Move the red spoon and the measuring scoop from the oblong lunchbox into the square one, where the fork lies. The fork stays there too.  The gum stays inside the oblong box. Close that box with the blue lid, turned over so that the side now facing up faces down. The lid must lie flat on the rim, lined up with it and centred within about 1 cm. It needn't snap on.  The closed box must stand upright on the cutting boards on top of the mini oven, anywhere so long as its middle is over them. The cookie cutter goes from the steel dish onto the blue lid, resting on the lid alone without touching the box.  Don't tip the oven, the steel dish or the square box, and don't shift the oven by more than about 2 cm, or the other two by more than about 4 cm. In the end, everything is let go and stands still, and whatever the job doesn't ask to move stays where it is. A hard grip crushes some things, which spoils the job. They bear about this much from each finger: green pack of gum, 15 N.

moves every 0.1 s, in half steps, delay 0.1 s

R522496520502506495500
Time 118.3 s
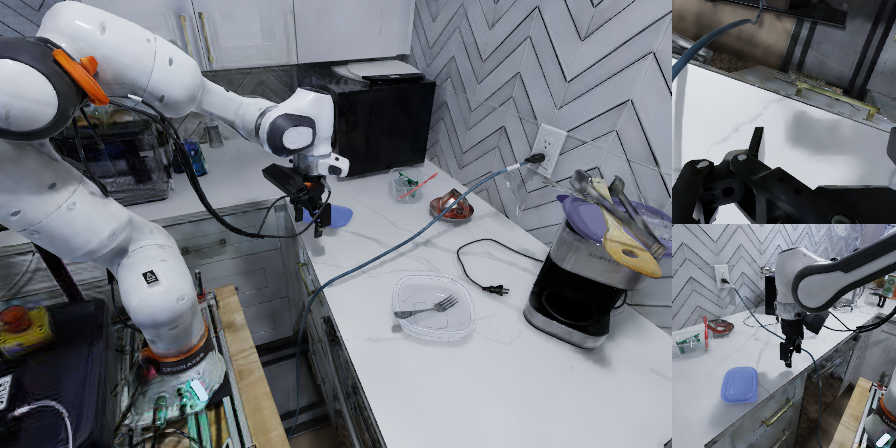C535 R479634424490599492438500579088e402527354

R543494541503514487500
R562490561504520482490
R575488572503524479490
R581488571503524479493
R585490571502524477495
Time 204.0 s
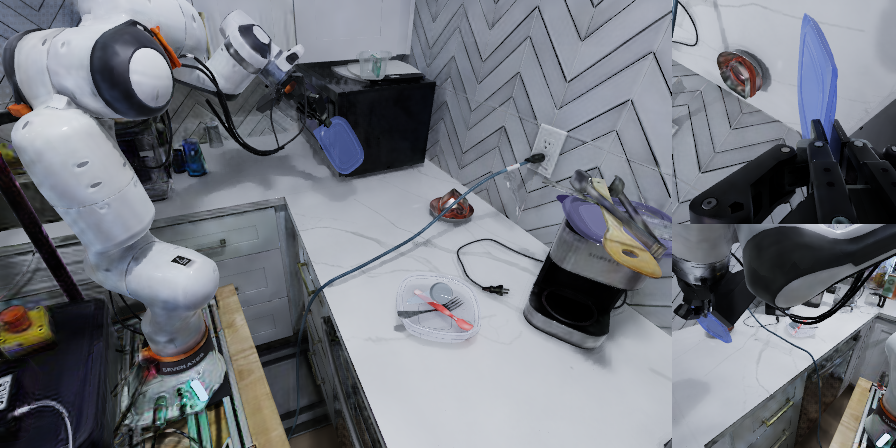C535 R494579487563577509445536576009e418526365

R526392520541480524491
R526392520542480521491
R527394522542480521491
R528394524542480521491
R527394527542478521491
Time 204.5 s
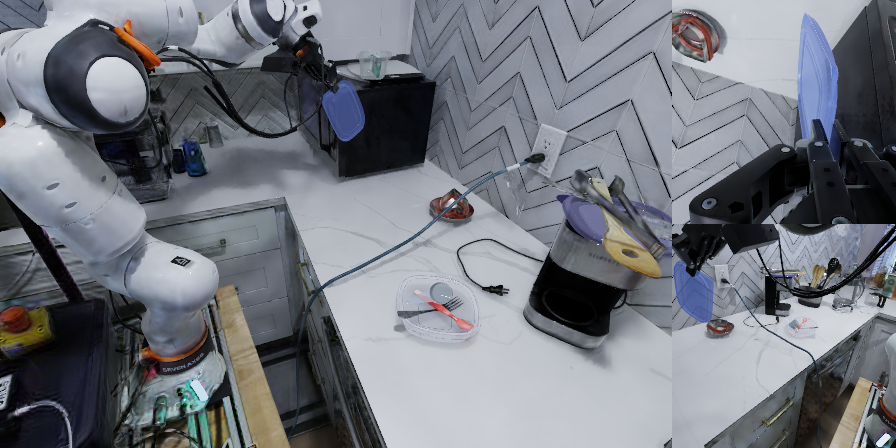C535 R499555488550577540434503575009e417525355

R527398531542480521491
R527404536542482521491
R526414543543484523491
R525424550543488523491
R527436558543492523491
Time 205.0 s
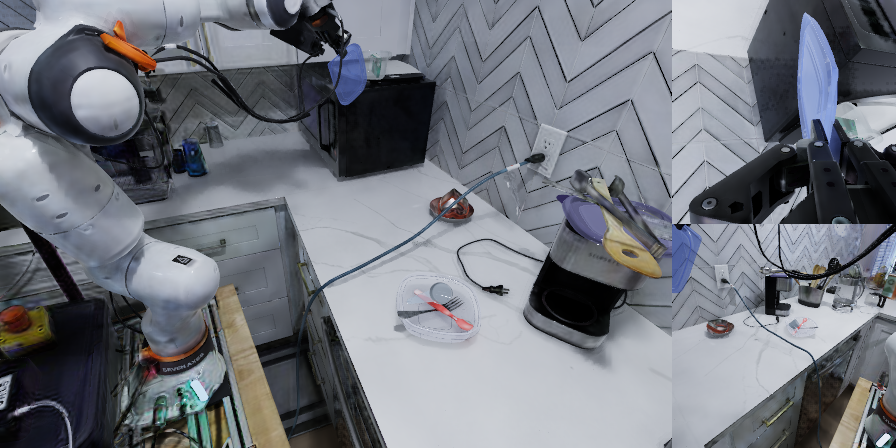C535 R505534490536565567430471566009e419526351

R528446564544494525491
R530458572542498526491
R534468577540502527491
R535480583539506525491
R535488588538508526491
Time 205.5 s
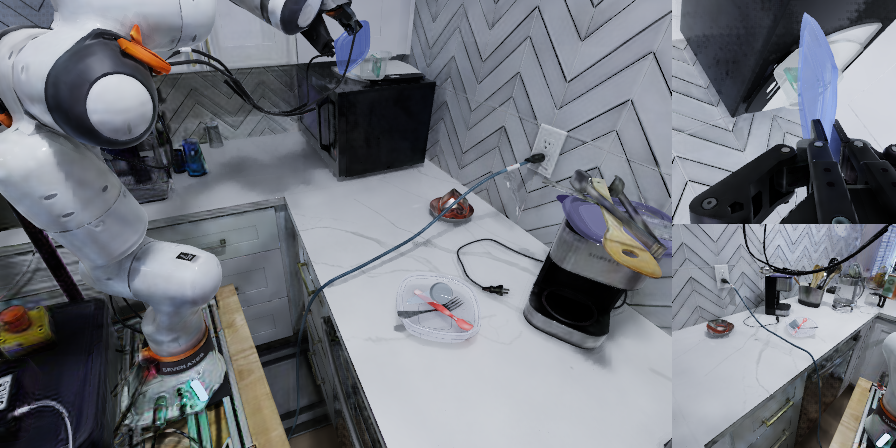C535 R510523497527546584440440553009e423526353

R535500592536510527491
R534506595537512528491
R533514597535516529491
R533520597534518528491
R532524598532518528491
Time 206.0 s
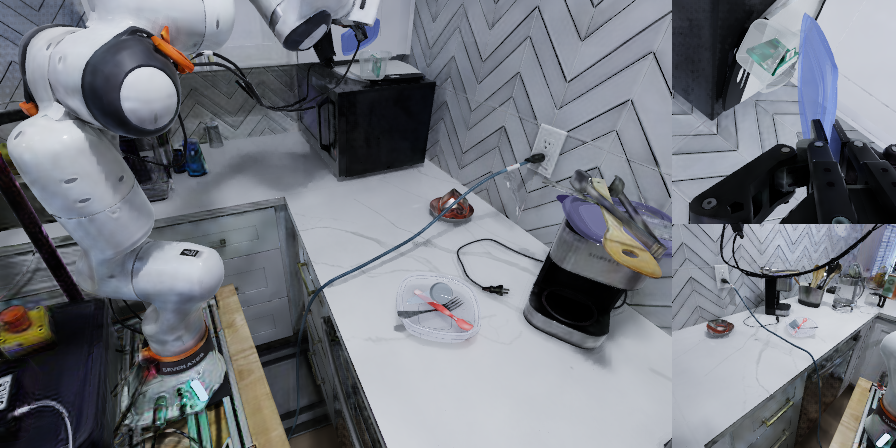C535 R516523507528528592460416538009e426526362

R531524601531518527491
R531522601531520527491
R530518599531520525491
R521510586522514516491
R516506580519512511491
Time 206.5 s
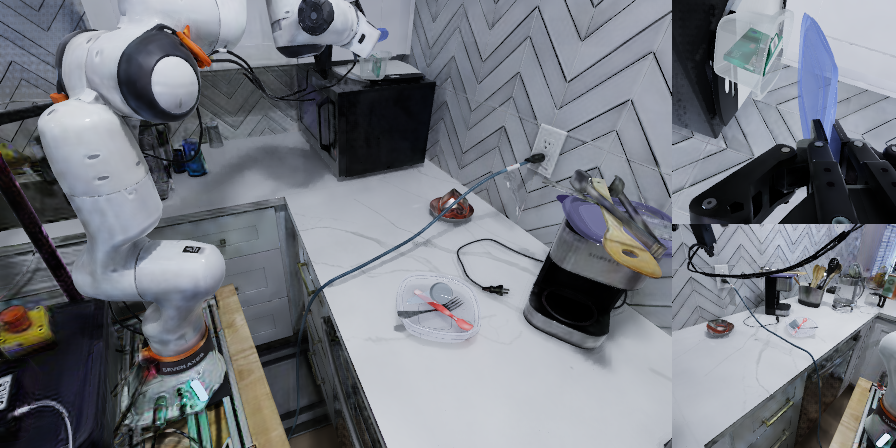C535 R522528518536516592485404523009e427528375

R513502574518510509491
R510502569517510507491
R508504565514508506491
R506502557510506502491
R507502555507506501491
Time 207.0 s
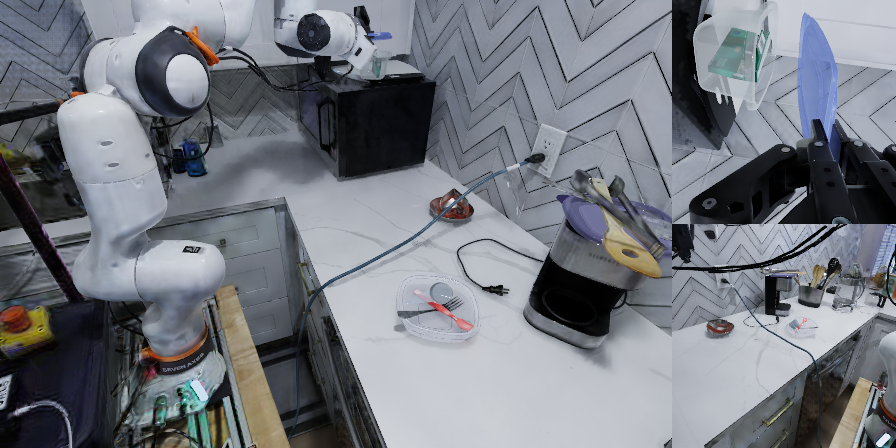C535 R524530523541510591496401513009e427530384

R506502553507506501491
R506504553509506500491
R505506554510504502491
R503504550506504499491
R500502545
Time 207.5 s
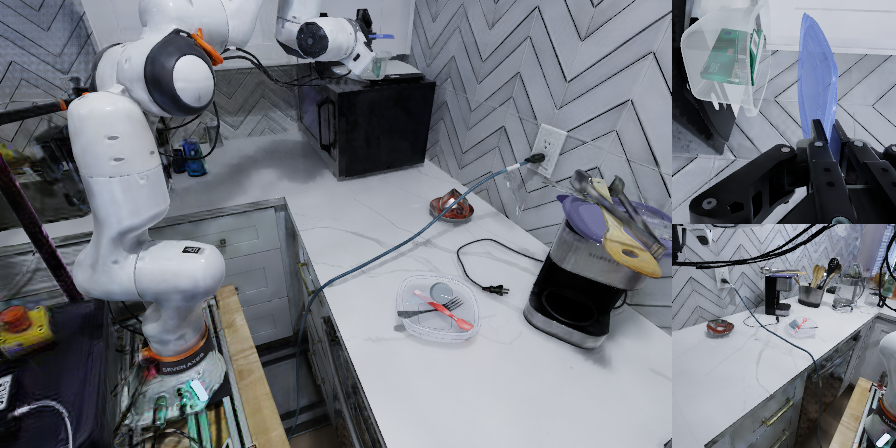C535 R526530526544507590501400507009e427532389

R497500542
R495498538501500493491
R493498535499498494491
R493500535499498494491
R493502530
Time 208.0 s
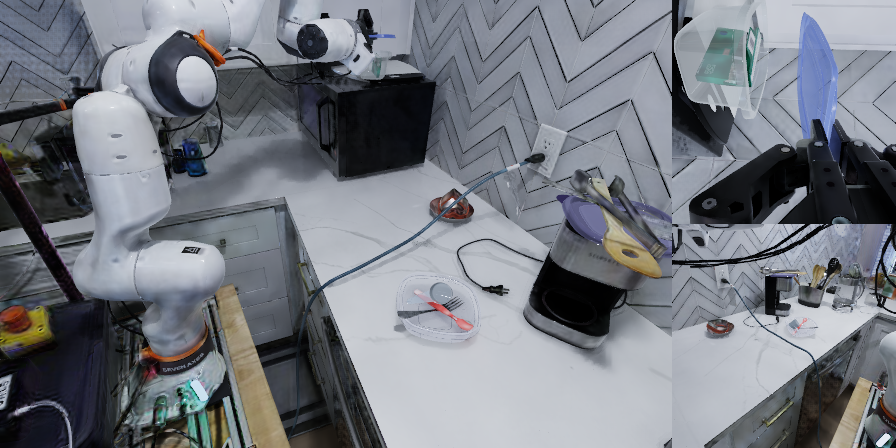C535 R527530528545506589501400506009e427533392

R495502525
R496500515
R496496506
R497494499
R496496496
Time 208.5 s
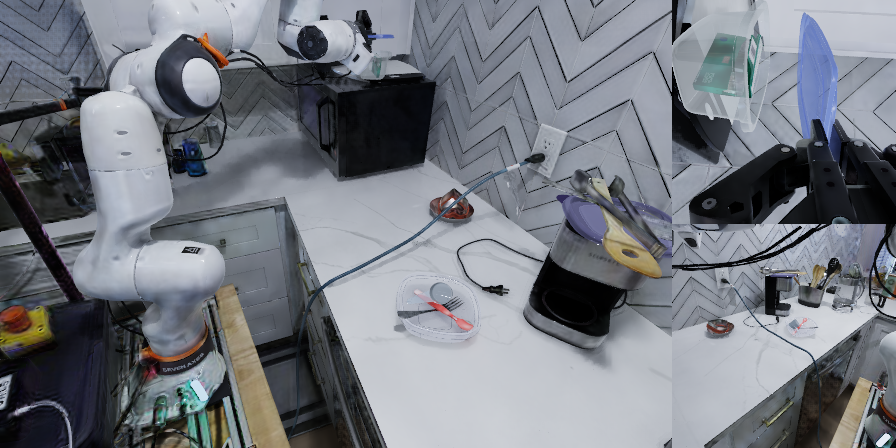C535 R527531532545505589498400507009e427535395

R496498496
R494500496
R494502496
R494502496
R496502496
R496502496
R496502496
R496502496
R496504497
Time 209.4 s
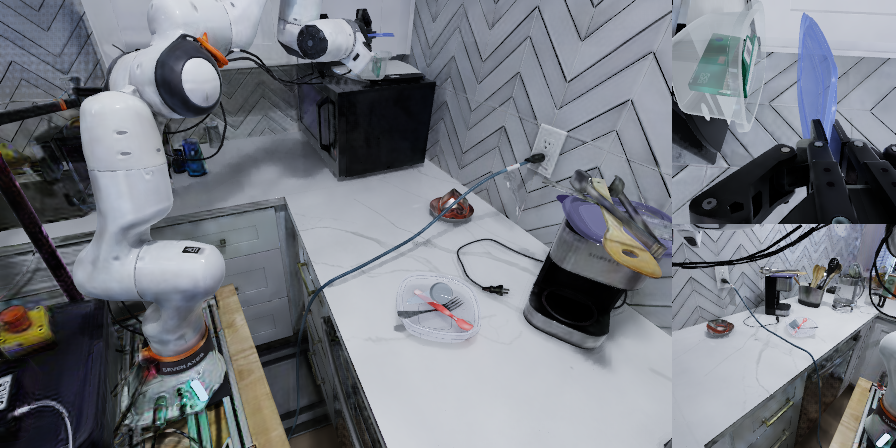C535 R526530532545505589499400506009e427535395

R496504497
R497504499
hold
hold
hold
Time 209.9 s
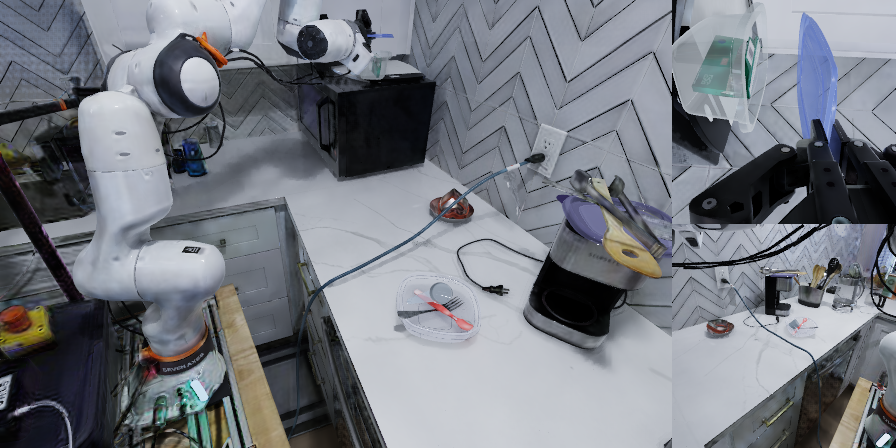C535 R526530531544505590500400506009e427534394

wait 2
R504506525502502499491
R506514546
R508514547503504501491
R514518558503506501491
R517518561504508500491
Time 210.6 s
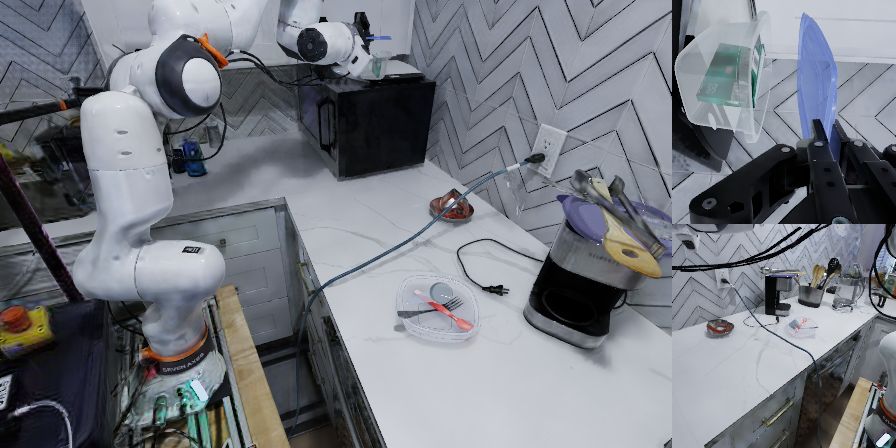C535 R525533535543506590499400506009e427536397

R521514554504508500491
R524518544504508500491
R529518530502508499491
R529518521502508499491
R526510516504508498491
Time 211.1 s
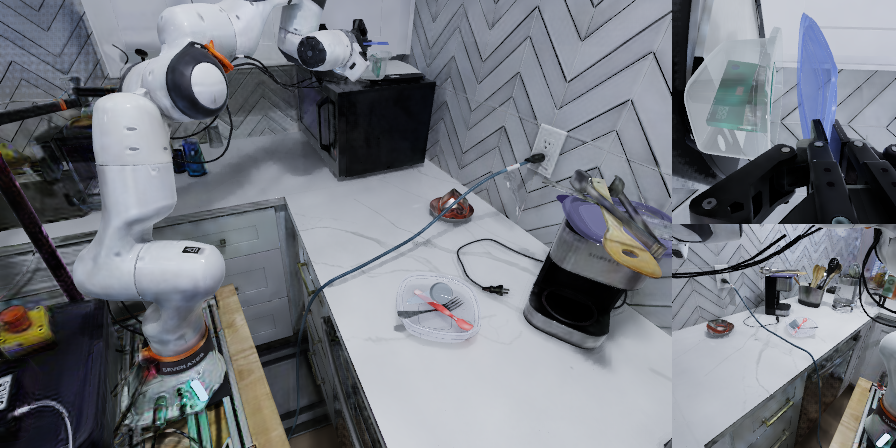C535 R524537541543506590501400506009e427539402

R522510513504508498491
R522510512504506498491
R520512512501506497491
R516516514
R514514515
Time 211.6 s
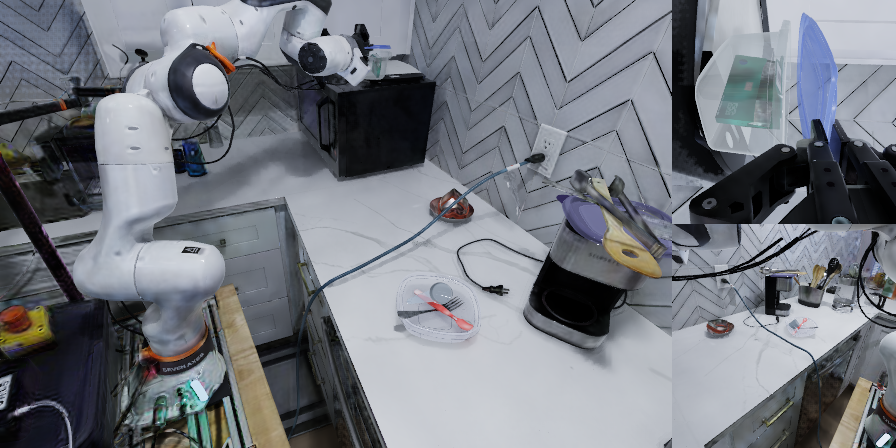C535 R526540541545505589501400505009e428540404

R512510514
R512504514
R509500513
R509500513
R509500513
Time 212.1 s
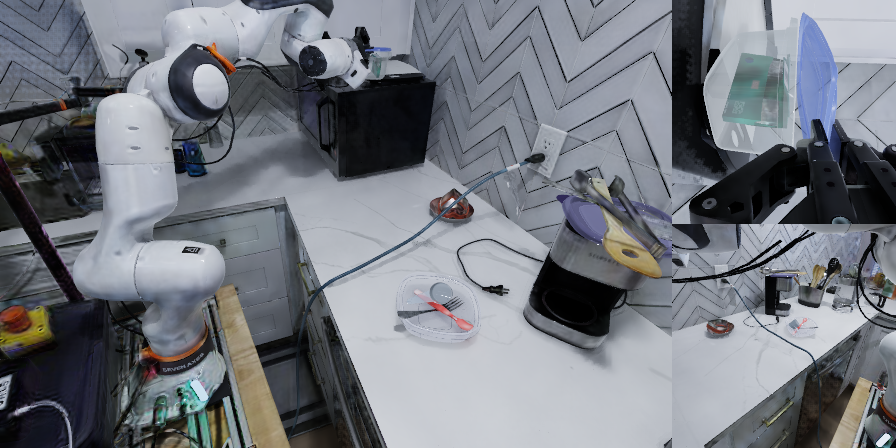C535 R526541541545505589501400505009e428540404

R509500513
R508500512
R505500506
R505500502
R505498497
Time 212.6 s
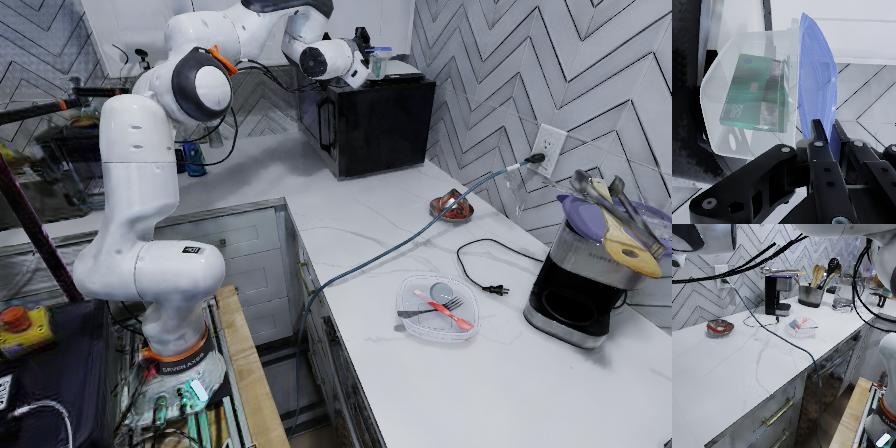C535 R527541544546504589499400505009e428542406

R504498494
R502498495
R502500495
R502502495
R502502495
R500502496
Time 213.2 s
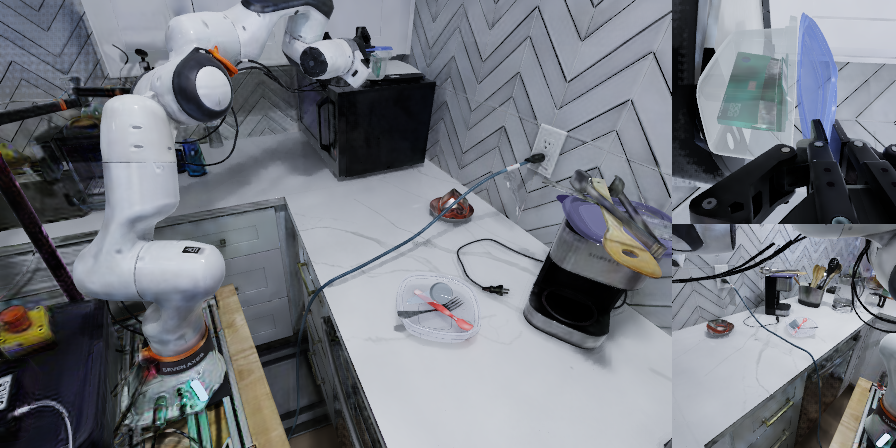C535 R527541543546504588499400505009e428542407

hold
hold
hold
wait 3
R497500499501498502514
R499500498500498500506
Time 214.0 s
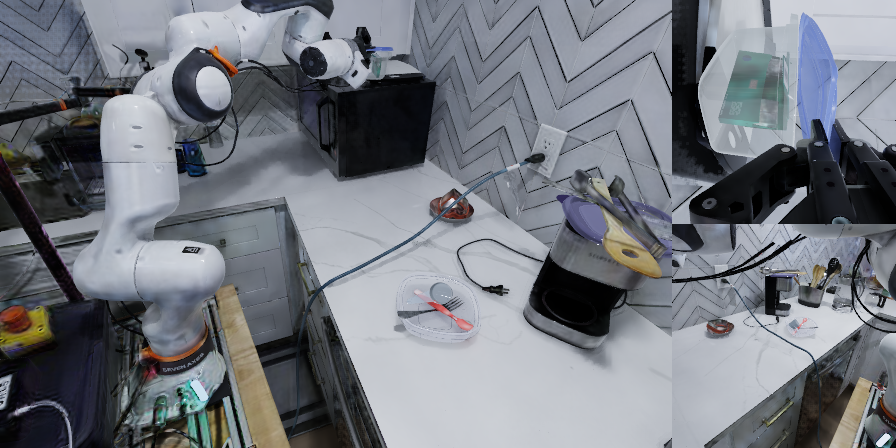C535 R527541543547504588500400505009e428542407

R499500498500498500506
hold
hold
hold
hold
hold
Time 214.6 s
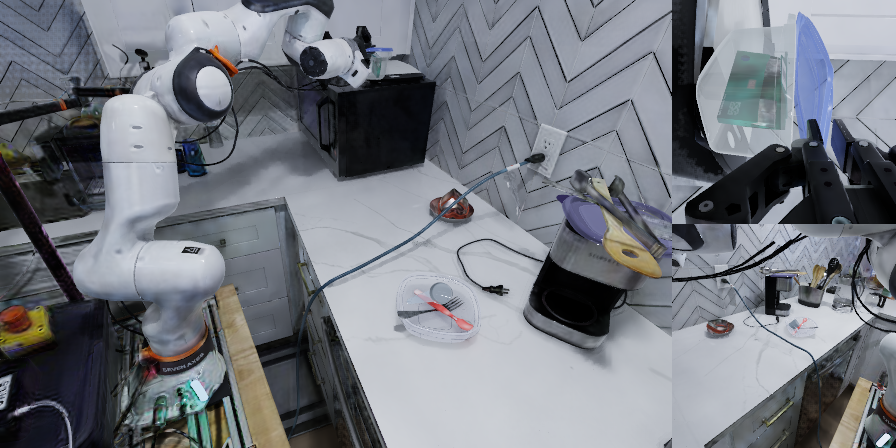C535 R527541543547504588501400504015e428542407

hold
hold
hold
R495498480
R490498462
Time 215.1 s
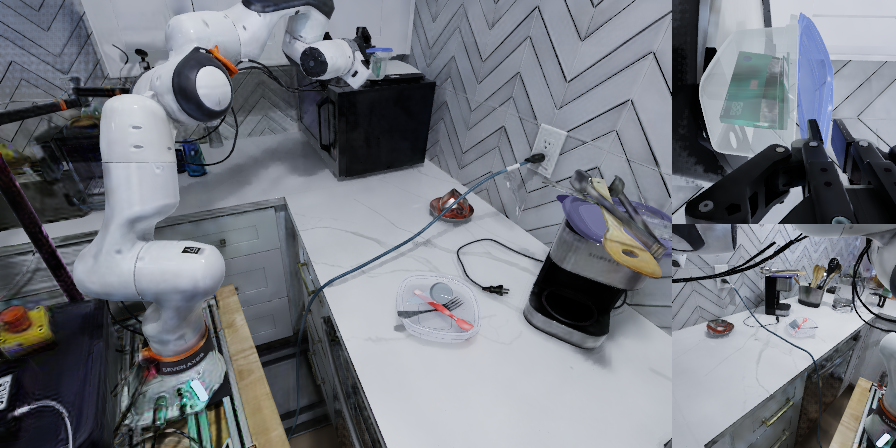C535 R527541543546504589501400504015e428541405

R485494436
R478490417
R484494401495494494500
R491500393488490490500
R496510390484484486500
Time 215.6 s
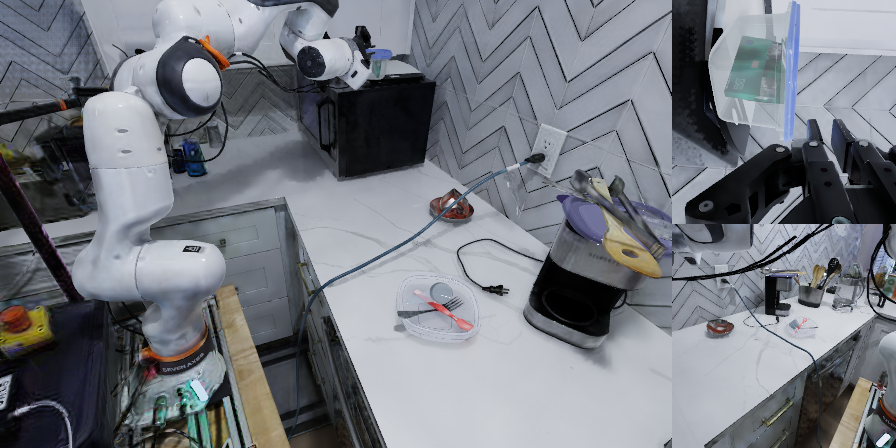C535 R527539530546505589498400507015e427535394

R494512418486486489500
R494518422484484490500
R500522420480482488500
R506524414479482486500
R514524403479482486500
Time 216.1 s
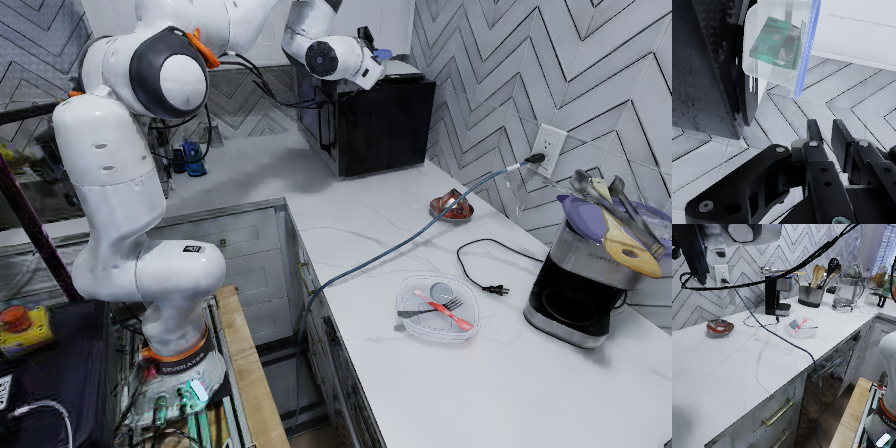C535 R527541515537512592485403519015e428529377

R520522398479482486500
R520522398479482486500
R526530402477484485500
R532538403476486483500
R536540412478488482500
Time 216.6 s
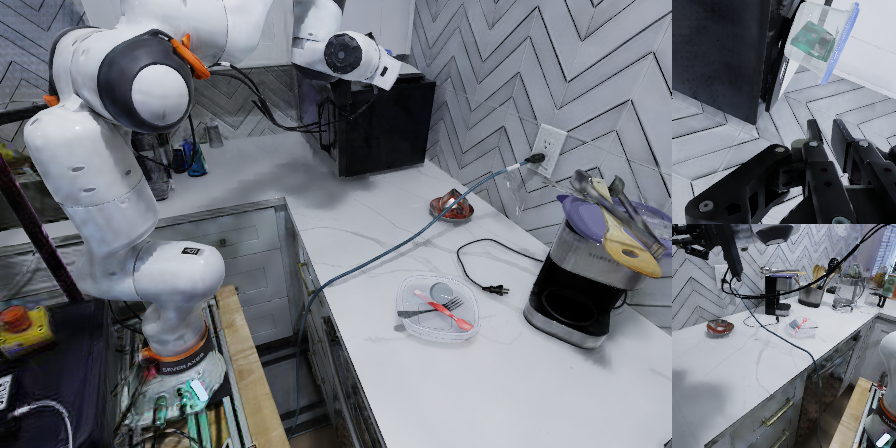C535 R530546498528523593469410531015e429527363

R544548419478490480500
R552554425478492478500
R557556431478494475500
R562562437478496473500
R568566443478498471500
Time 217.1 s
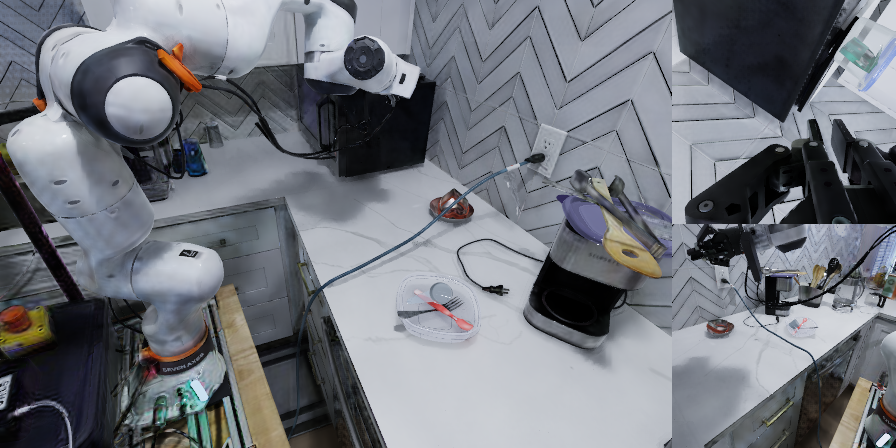C535 R535556486524533591455420540015e429526357

R571570446478498469500
R562552460483500475500
R566556467483502475500
R573560472484504472500
R581572470483506471500
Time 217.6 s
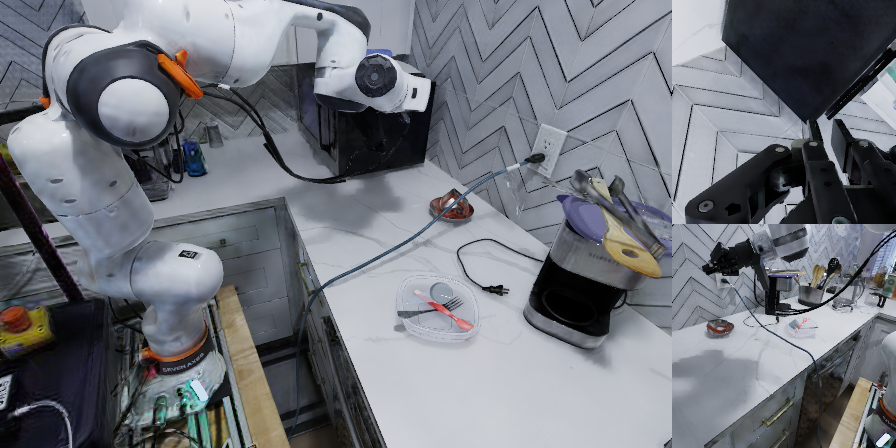C535 R541568479526538589442433546015e430527358

R575558476486506476500
R580560476486508476500
R582562476486508473500
R588568474485508470500
R580554477486508473500
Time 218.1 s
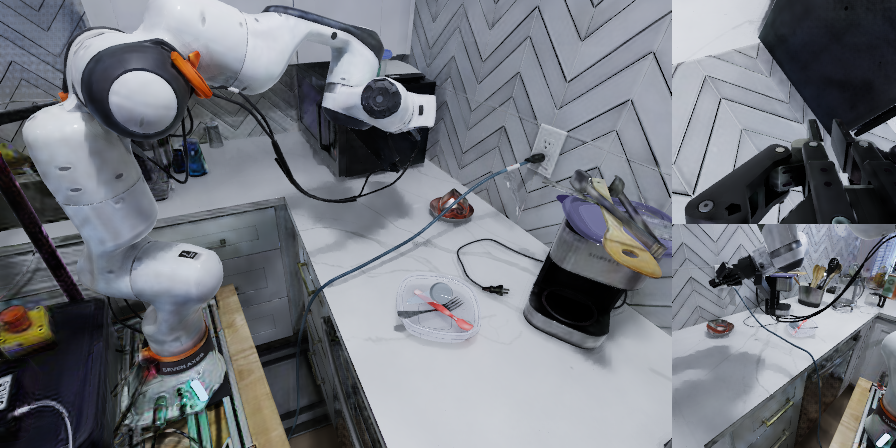C535 R548582475531542585434445551015e432527364

R582558476486508473500
R583558478486508471500
R591564476486510467500
R584550480488510472500
R585552482488510472500
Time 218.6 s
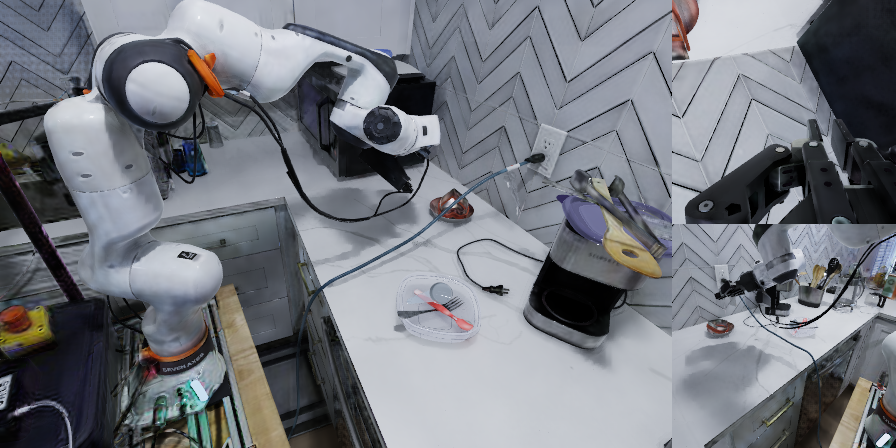C535 R554596472538544581428459556015e434529373

R588554483487512471500
R593562480486514467500
R586548484486512473500
R584554484489516474507
R583552487491518473507
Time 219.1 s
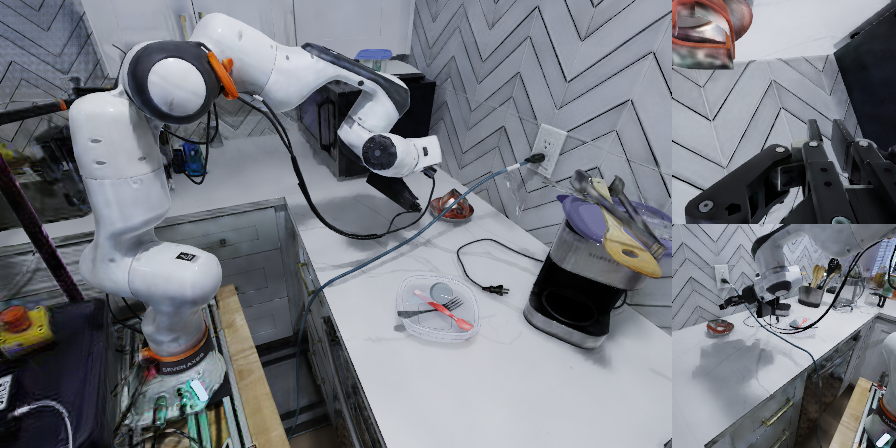C535 R561608469546544577426471561017e436532382

R580554489491520473505
R577550488490520476500
R567532491492516479500
R565522492493514481500
R561514492495514482500
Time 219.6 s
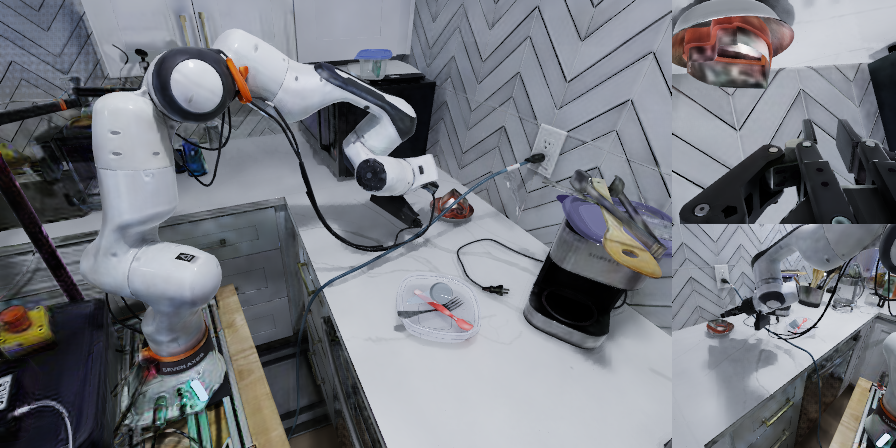C535 R566620468555542572429479567022e438536391

R560510490495514482500
R557508489496514484500
R555506490495512485500
R552504492495512487500
R550504493495512487500
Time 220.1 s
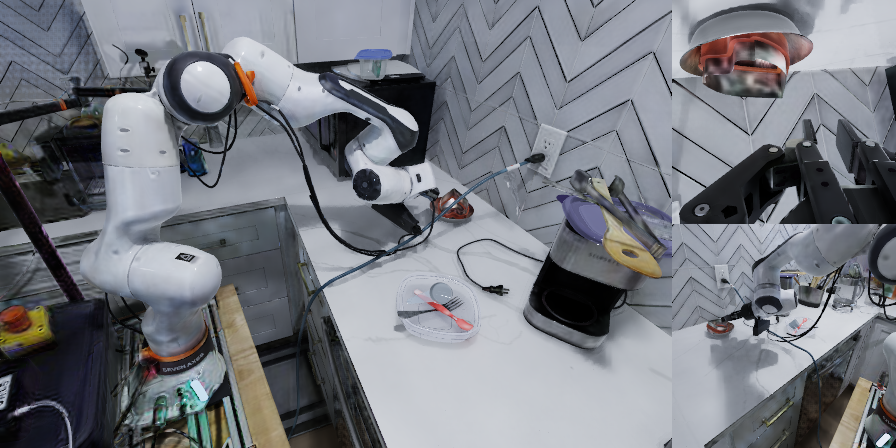C535 R568624468560540569431482570022e440538395

R550504493495512487500
R548500494495510487500
R545494495496508488500
R543488496496506488500
R540484495496506488500
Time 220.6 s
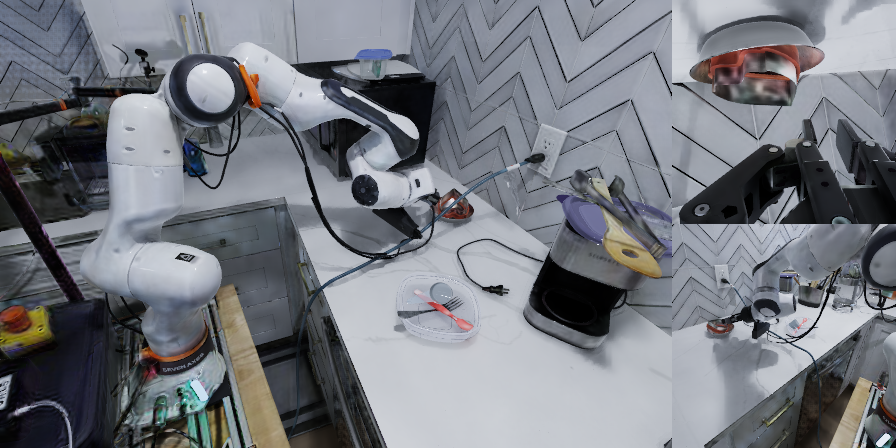C535 R570627468562539568432484572022e440540397

R540482495496506488500
R539482494497508490500
R532488497496506493500
R521494501496504496500
R510500502
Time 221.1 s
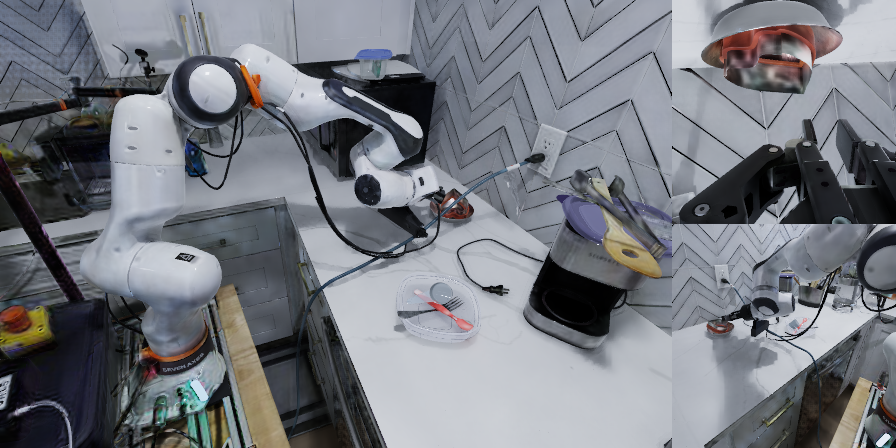C535 R574624467565537566433487573022e441541399

hold
R498504496
R497502495
R497498495
R497498495
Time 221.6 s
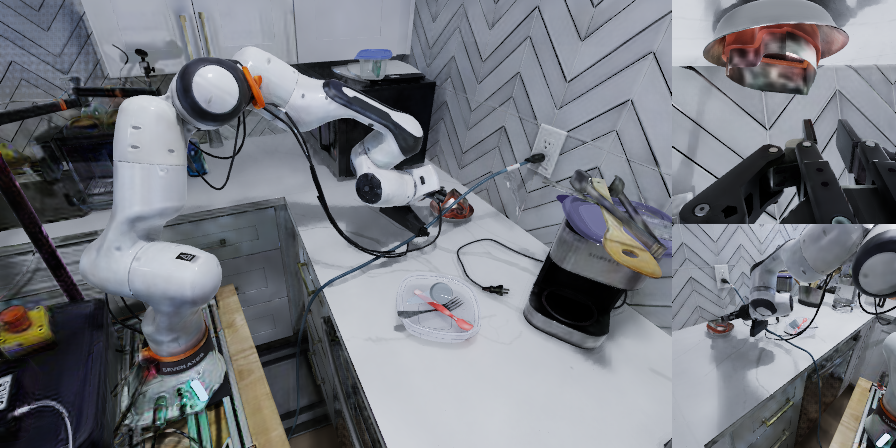C535 R575625467566538565434489574022e441542401

R496496497
R496496500
R496496500
R496496500
R496496500
R496496500
R496496500
R496498500
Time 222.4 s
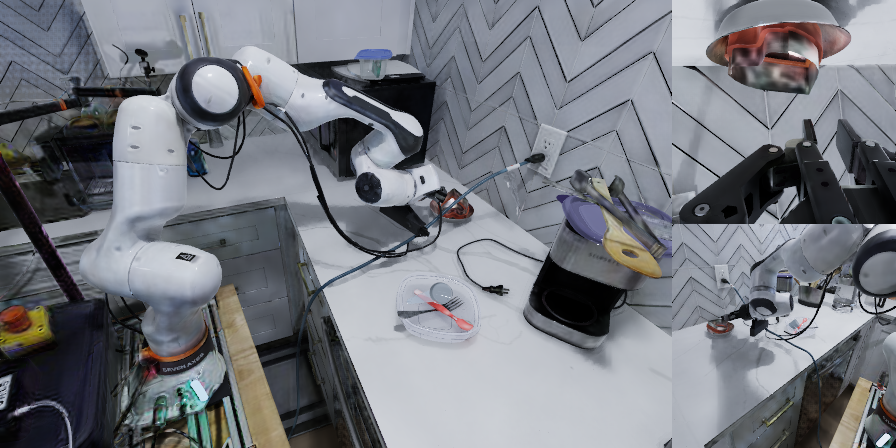C535 R575625467566538565434489574022e441542401

R496502500
R497504499
R497504499
R497504499
R511522517503498501506
R526540534502496499506
R530538532
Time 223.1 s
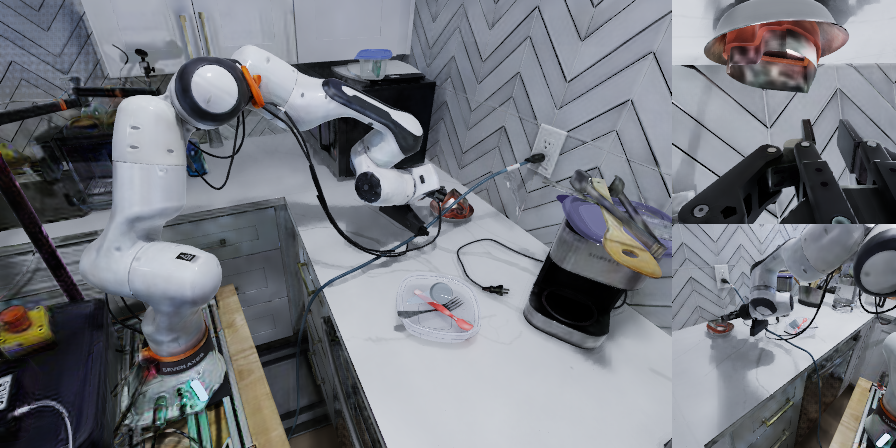C535 R574625468566538565433488574028e441542401

R545546540
R555546542
R553538538
R553536538
R549532536
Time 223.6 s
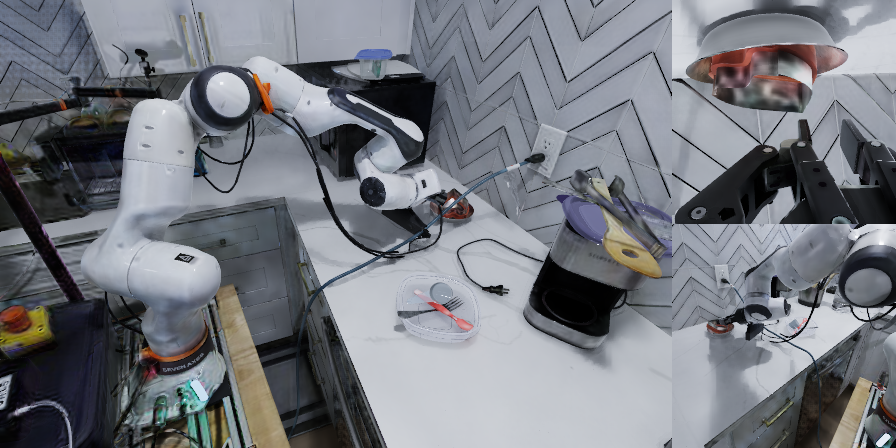C535 R578631473565538566433489573028e444547406

R548528534
R541524528
R539522525
R537522524
R537522524
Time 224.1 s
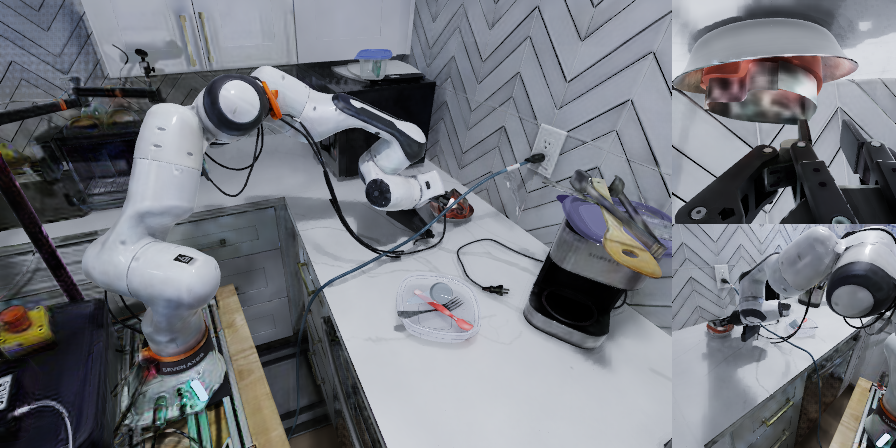C535 R581634476565538566433489573028e446552410

R535522525
R535524525
R533522521
R529520517
R527518513
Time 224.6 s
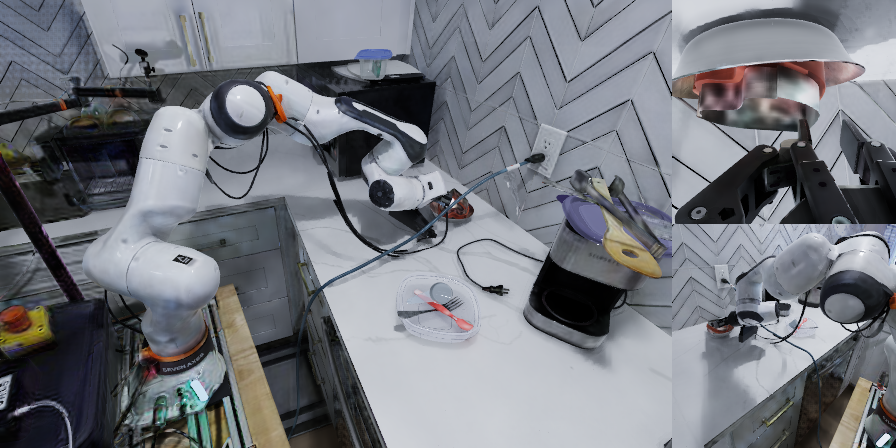C535 R584635479565538566433489573028e448555412

R523514511
R522514512
R521512510504498500472
R518512509504498500472
R513510507503498501475
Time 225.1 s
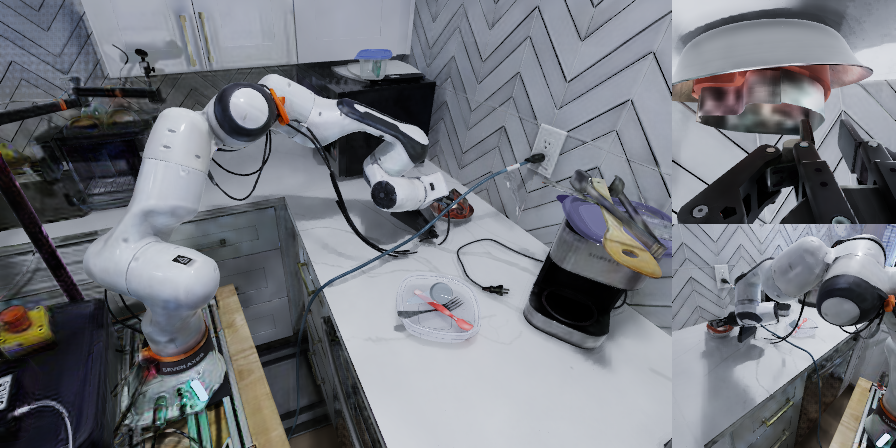C535 R585636479565537566433488573016e449556413

R507506505502500499485
R502500504500500500493
hold
R496500500
R495500498
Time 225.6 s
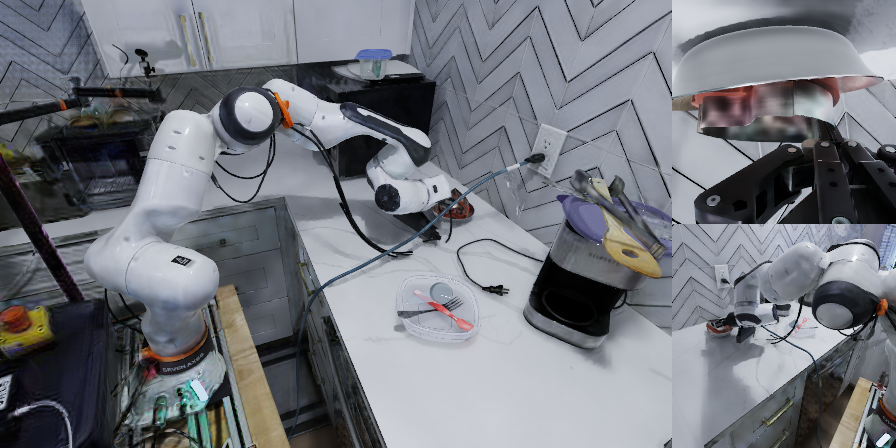C535 R587637480565536567433487573003e450558414

R495500498
R495500498
R495500498
R495500498
R495500498
R495500498
R495500498
R496500497
R496500497
R496500497
R496500497
R496500497
R496500497
R496500497
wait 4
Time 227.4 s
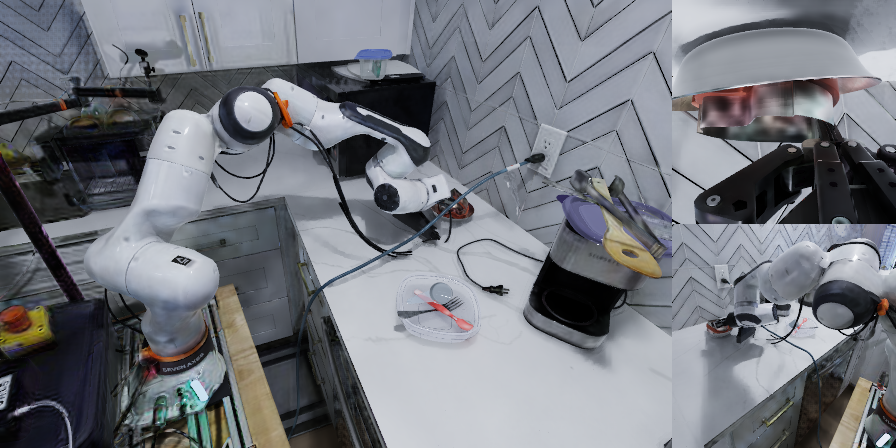C535 R586637480565537566433488573003e450557414

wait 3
R502466499
R502436499
R501400502
R498372505504498498498
R493360513503494496498
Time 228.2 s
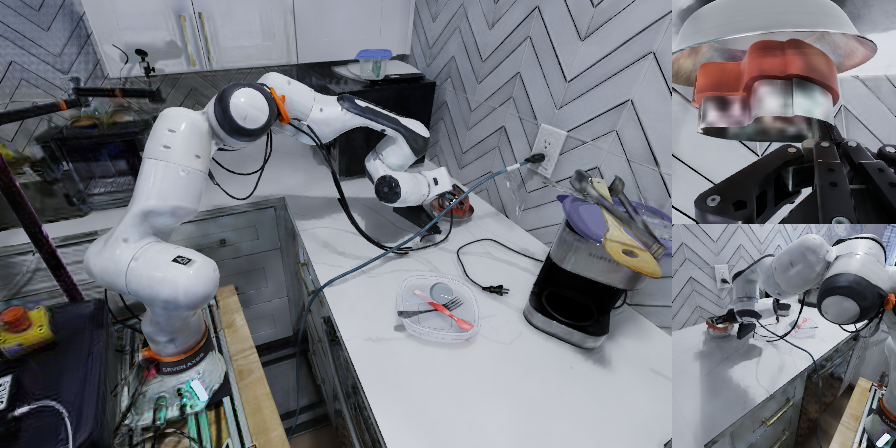C535 R586628480564538567432489572003e448553411

R487360518503490496498
R477358525501484497498
R467356532499480498498
R459352539498476496498
R456350542498474496498
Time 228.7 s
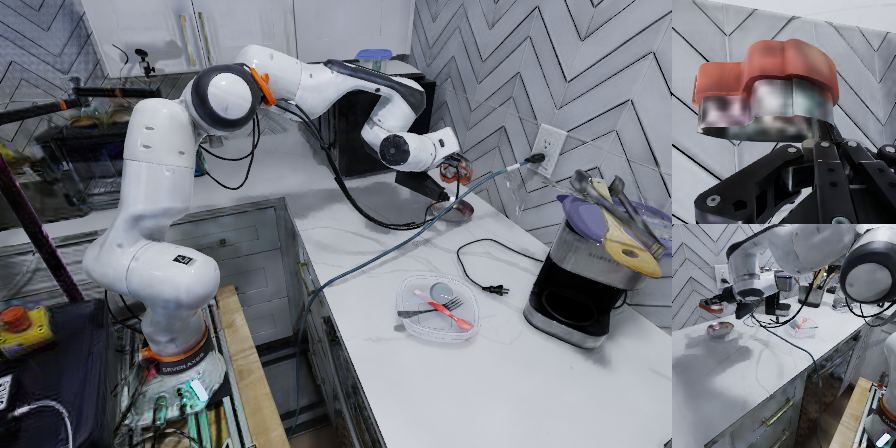C535 R581602484557538573424492564003e444544402

R455348543498474496498
R454348546501472497498
R454348550501470497498
R454350550499470498498
R453354553499470498498
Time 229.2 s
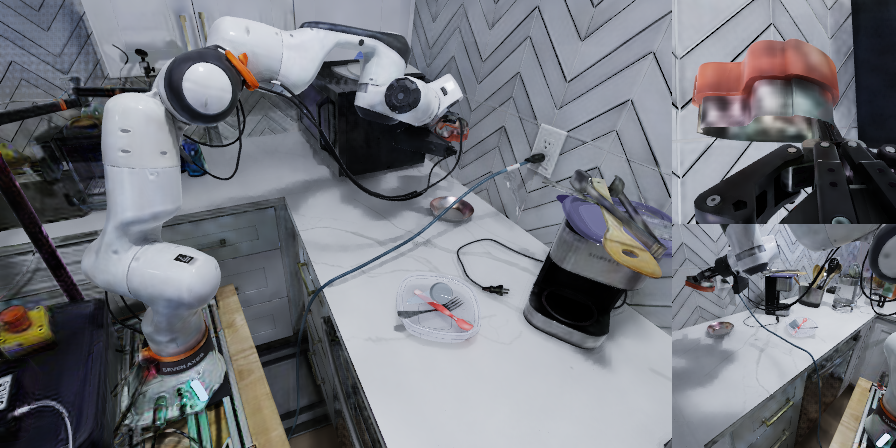C535 R573575490545539580414497550003e440537392

R452356556499472498498
R447362565499474498498
R443366569497478499498
R435374580497482499498
R430382587497484499498
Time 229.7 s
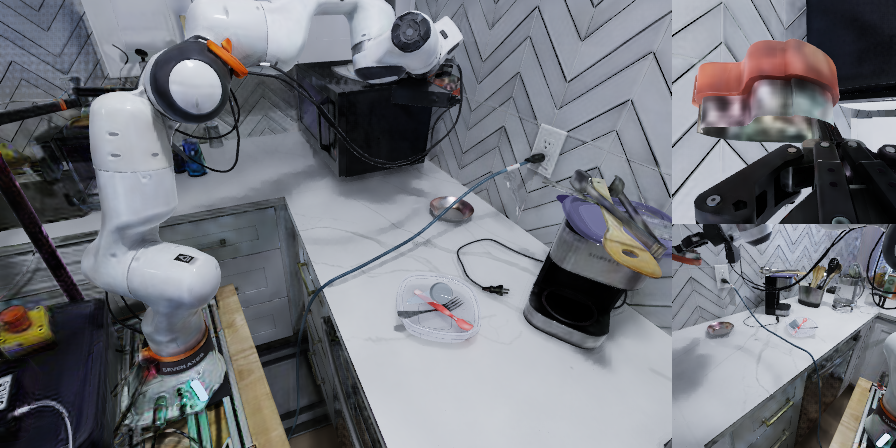C535 R562548499534539585407499537003e438534388

R423394597498488501498
R417404602498492501498
R423426597499498503498
R431444593
R442456585499504503498
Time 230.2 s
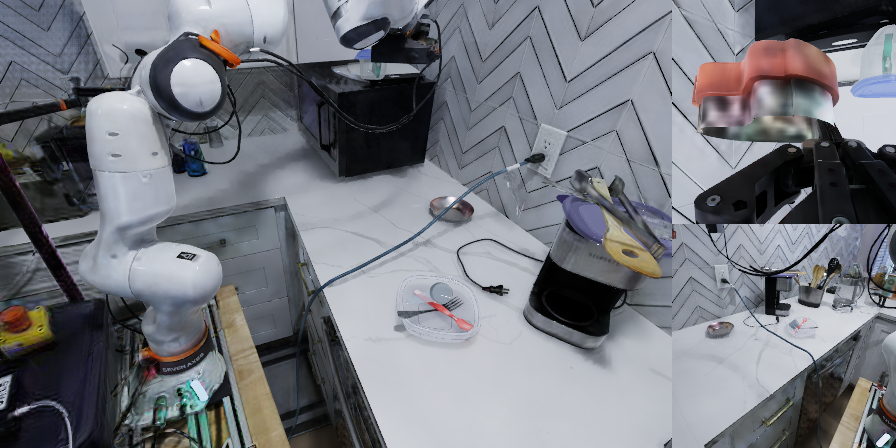C535 R546530514529540587405499532003e435534390

R464472567498506501498
R467474568500508500498
R464474574500510500498
R455470583500510500498
R465476572499508498498
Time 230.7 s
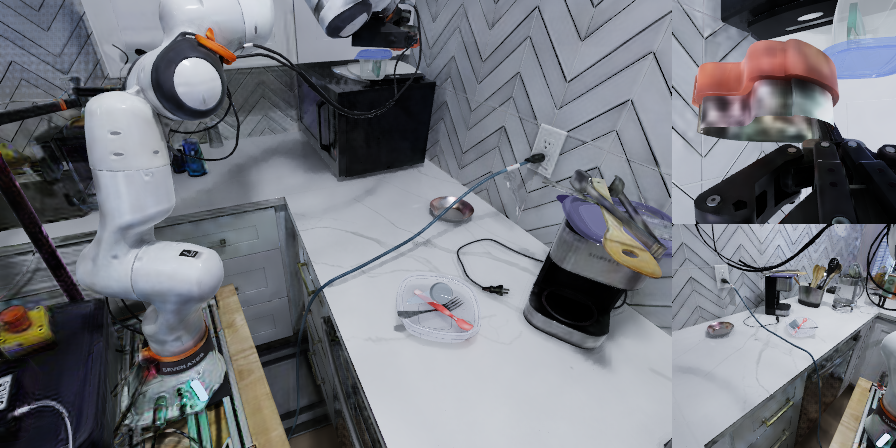C535 R536524524531540586406498535003e433535393

R465482578499508498498
R465488582499508498498
R460488594497508499498
R471492580499508498498
R474508587497506499498
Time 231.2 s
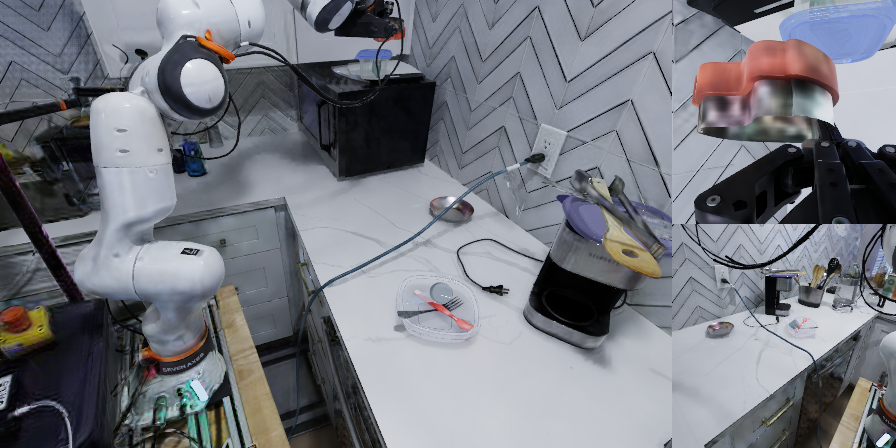C535 R527521535533540585407498537003e432538398

R482522588496506500498
R484530589496504500498
R485532586493504499498
R494528568495502498498
R498526559494502501498
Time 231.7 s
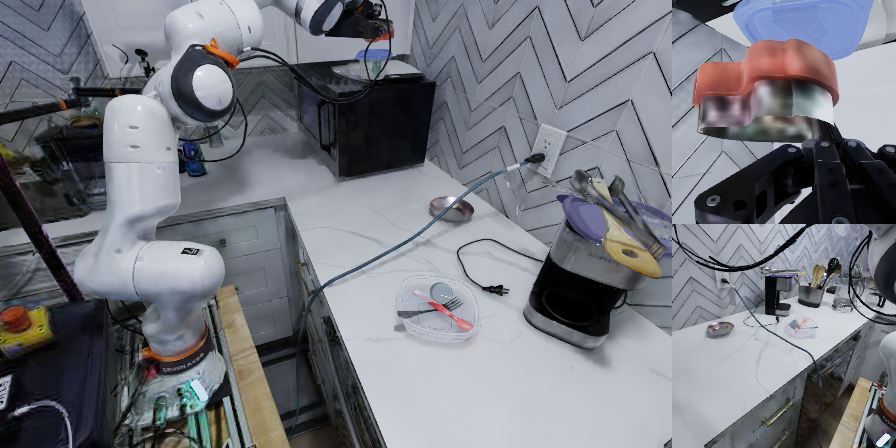C535 R522523546535541584408498539003e432543406

R498524550494502501498
R498522548494500501498
R496524545494500501498
R495524543494500501498
R495526543495500503498
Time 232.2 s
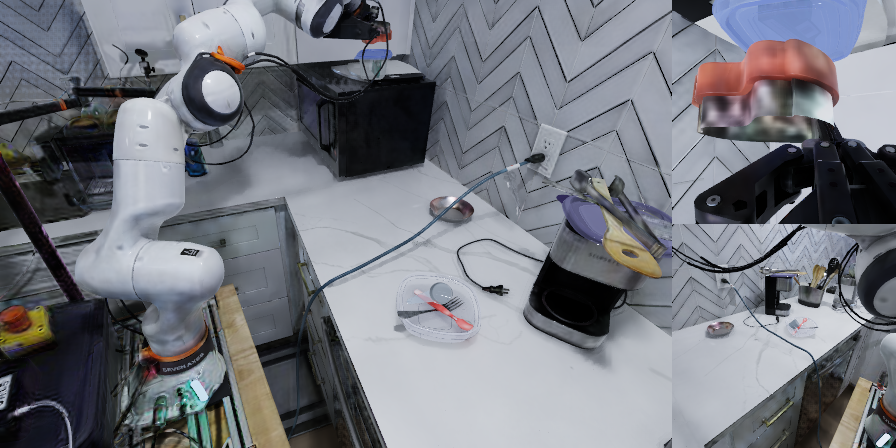C535 R522525550535542584408499539003e434547411

R494526541495500503498
R494526541495500503498
R496526536
R496524531
R497522526
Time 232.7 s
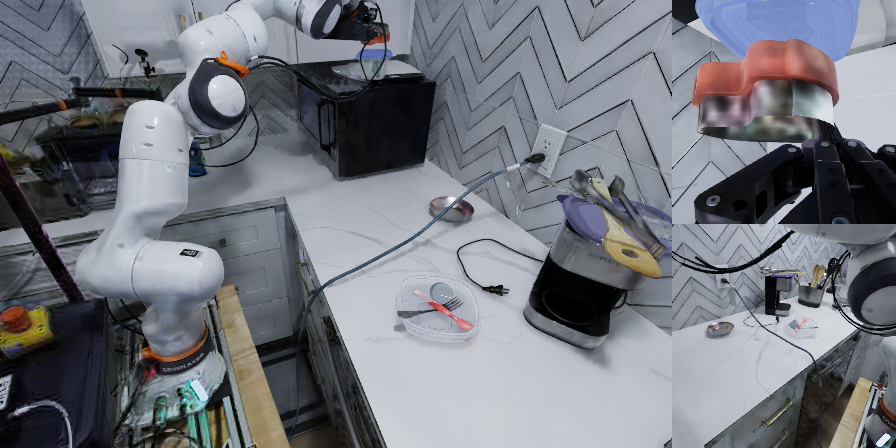C535 R521526553536542583408499540003e435549413

R498520523
R497520521
R497520521494498501498
R495514521
R493500517
